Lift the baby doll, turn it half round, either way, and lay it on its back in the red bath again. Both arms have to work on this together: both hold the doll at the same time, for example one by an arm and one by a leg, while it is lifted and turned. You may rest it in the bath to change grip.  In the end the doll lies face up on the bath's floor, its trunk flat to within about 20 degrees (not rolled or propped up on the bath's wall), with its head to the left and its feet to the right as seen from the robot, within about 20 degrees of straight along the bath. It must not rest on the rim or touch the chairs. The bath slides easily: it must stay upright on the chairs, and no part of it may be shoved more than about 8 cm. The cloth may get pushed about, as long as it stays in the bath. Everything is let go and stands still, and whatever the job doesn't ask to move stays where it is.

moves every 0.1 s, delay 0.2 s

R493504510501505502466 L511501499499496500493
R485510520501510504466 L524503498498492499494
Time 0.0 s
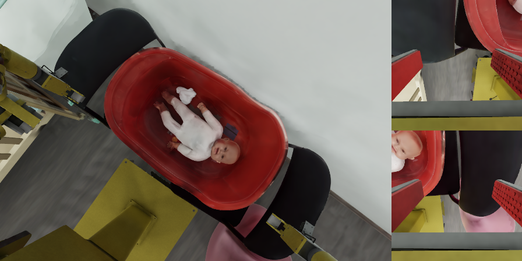C585 R565687195500600504580502440081e563660150 L389706302499600500584501446084e348676288

R474517534502515507473e493504508 L539506496496487500500e515488503
R467521544504520509492e490507509 L549508496495483500500e521484503
R467524545504522510507 L550510496495482500500
R467526546503522510500 L551511494495481500500
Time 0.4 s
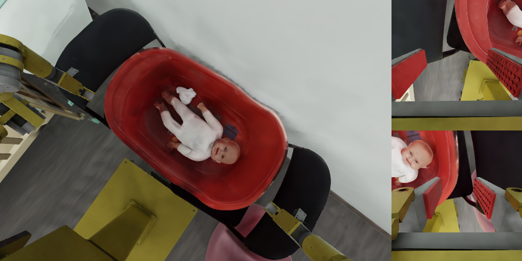C585 R556692208493599509564511424045e560662153 L402708301499600495593499462077e354674288

R467528547503522510500 L550514493495481500500
R467528547504522510500 L549516493495481499500
R468530545504523511500 L547518492494481499500
R469532545504523511500 L546520492494481500500
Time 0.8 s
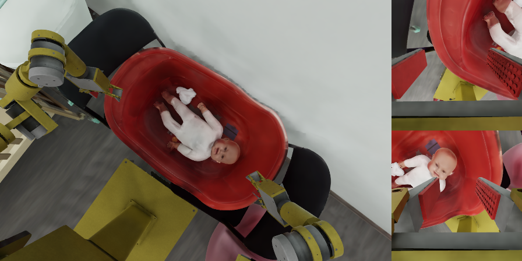C585 R543703229484597519533524408048e551670158 L423714299502599488600497492077e367671285

R470534544504523511500 L544523492495480500500
R471535543504523511500 L542525491495480500500
R473537541503523511500 L540528490494481500500
R474538541503523511500e480524496 L538530490494481500500
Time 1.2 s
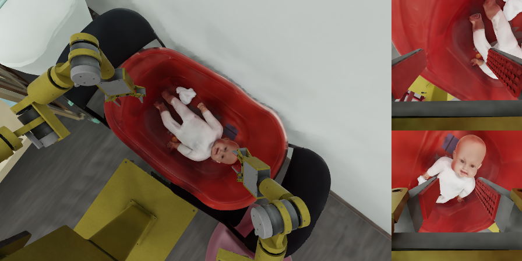C585 R531716249478592534494533406048e541680161 L441724296506598482597499522077e377671280

R476540540504523510500e483523493 L535533489495480500500
R479542538504523510500 L533536488495480500500
R480545538503523511500 L531540487494480500500e506507492
R480547537503523511500 L529543487494480500500e504507493
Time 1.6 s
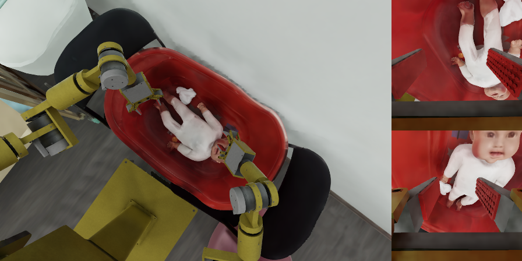C585 R523731268479585548455536418048e531690159 L456737292512597477586501551077e383672274

R481549536504522510500e483515494 L524548488495481500500
R483551535504522510500e488510496 L522551486495482500500
R491545524501516507500 L516543487496486500500
R492535518501512506500 L511535489497490500500
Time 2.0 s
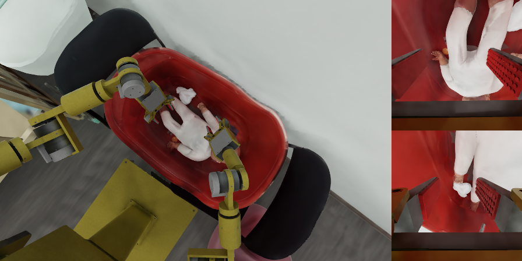C585 R516751285486579560425531441048e521696159 L467757288519595474567506574077e385676270

R494523513501508504500 L507524493498494500500e498504500
R496515508500504502500e509495502 L504516495499496500500e497501503
R498508502e514496500 L502508499
R503503498 L502502500
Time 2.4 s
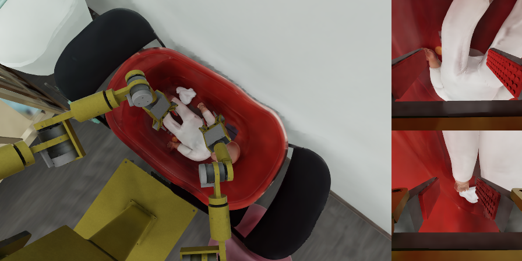C585 R513762292488577563417527452048e518696160 L470768285522594474558509581077e386678268

R500502499
R499502499
hold
L502500500
